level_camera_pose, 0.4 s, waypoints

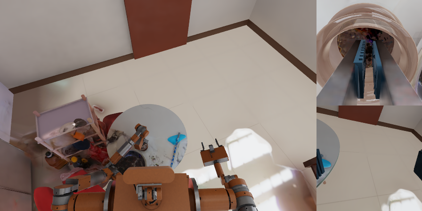R 328 1212 481, -5 35 93, 95 -29 16, 88. L -161 1374 544, 0 100 -1, -30 -1 -95, 6. Camera 1470, -2 83 55, 100 2 0
R582803370495535593595471516088 L460843386500600499470499405006

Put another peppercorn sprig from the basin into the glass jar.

L459845386500600499470498405005
